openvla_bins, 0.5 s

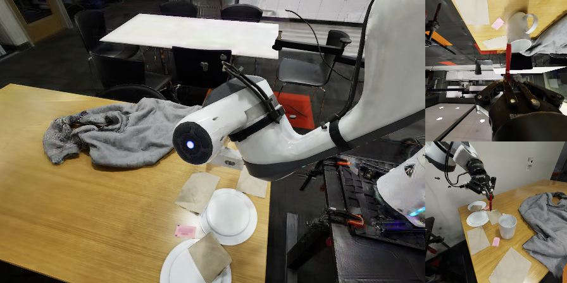R 57 -81 627, 26 -24 93, -95 -22 21, 12. Camera 650, 0 -69 -73

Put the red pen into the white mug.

116 98 162 130 129 126 0
